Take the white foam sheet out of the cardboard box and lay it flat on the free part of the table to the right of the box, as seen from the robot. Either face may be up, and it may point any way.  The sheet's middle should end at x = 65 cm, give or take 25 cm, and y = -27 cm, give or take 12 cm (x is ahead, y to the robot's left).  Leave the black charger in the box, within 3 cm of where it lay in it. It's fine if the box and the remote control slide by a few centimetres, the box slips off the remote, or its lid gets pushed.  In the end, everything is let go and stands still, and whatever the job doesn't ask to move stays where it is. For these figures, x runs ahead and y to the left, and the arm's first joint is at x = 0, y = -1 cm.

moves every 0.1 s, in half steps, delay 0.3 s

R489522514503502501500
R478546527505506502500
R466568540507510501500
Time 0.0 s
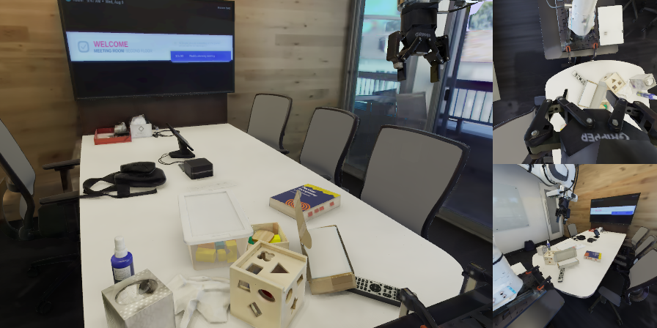C519 R596513441504595471404496473088e621435346

R457580544507512501500
R451584545508514503500
R459564534505512502500
R461562533506512504500
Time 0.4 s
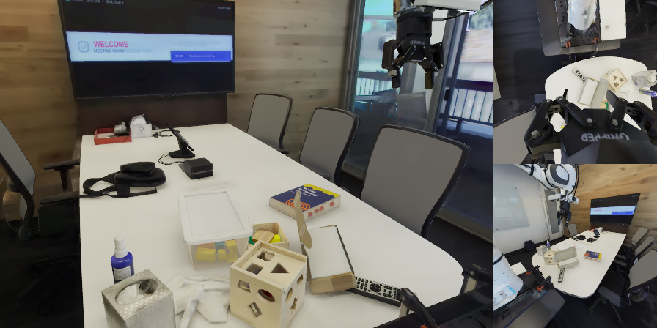C519 R594519445504596474404497474088e620435348

R459562534506514504500
R456570538507516505500
R464558530506512504500
R462564531506512504500
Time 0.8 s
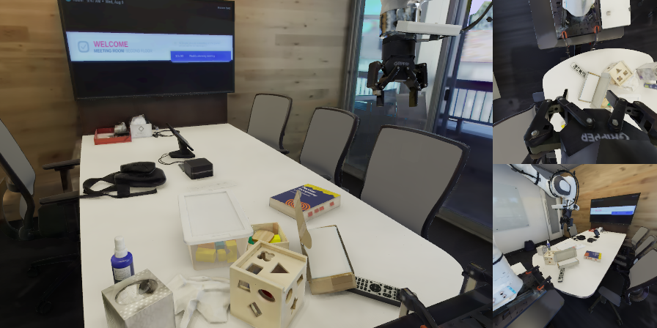C519 R589530451503597477403497477088e618436354

R461568533506514504500
R456574536506516504500
R465560529505514502500
R464566530506512504500
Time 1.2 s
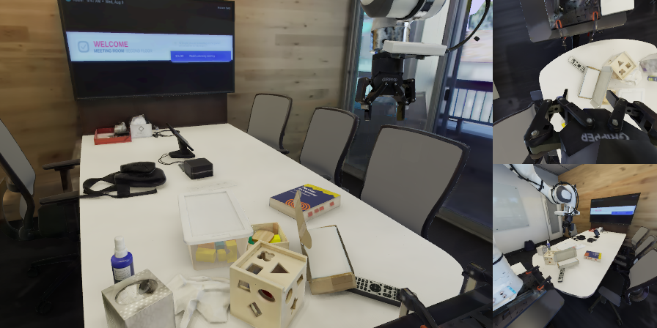C519 R585539456501598480402497482088e615437359

R463568533506514504500
R459578534507514505500
R466562526506512504500
R466568526506512504500
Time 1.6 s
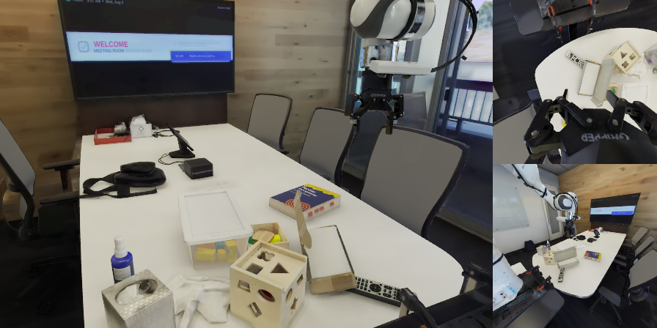C519 R581548461500599483401497485088e613438364

R465570529506514504500
R462578531506516504500
R470566524506514504500
R470570524506514504500
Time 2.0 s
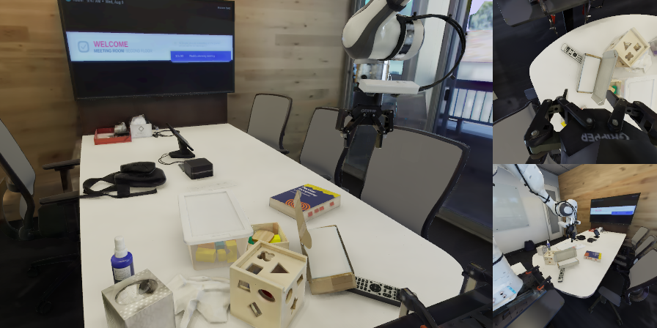C519 R577559465498599487401497489088e610441370

R468574525506514504500
R464582527508514503500
R471568522506512504500
R471572522506512504500
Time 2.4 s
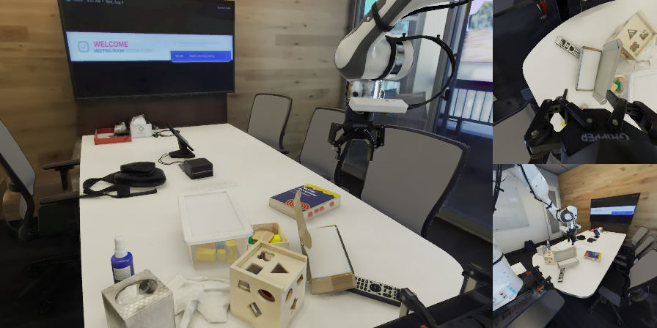C519 R573571469497600491400496494088e607444377

R472576523506514504500
R471582526507516505500
R472568521506514504500
R472574521504512503500
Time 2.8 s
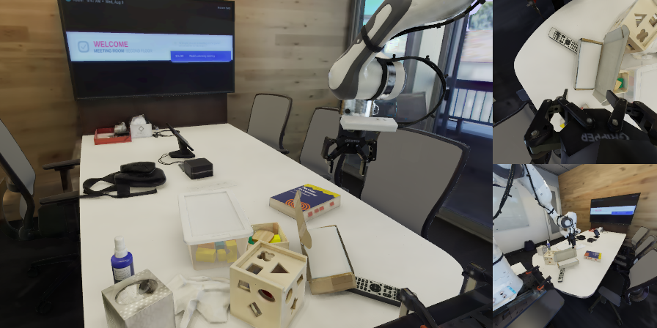C519 R570581472496600494400496498088e604448383

R472578523504510503500
R469586527505510504500
R474570524504510503500
R476576523504508503500
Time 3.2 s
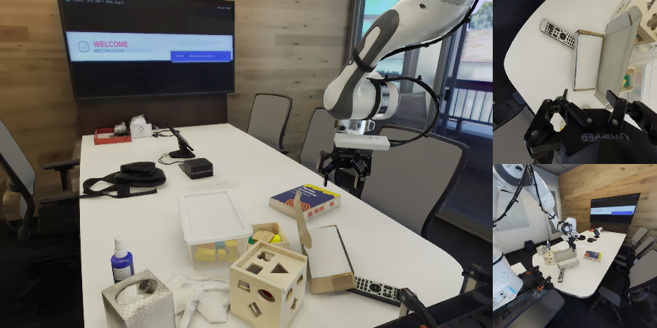C519 R568593474495600498400495502088e600453389

R476576523501506502500
R476574523501506502500
R477568521501506502500
R480552519501506502500
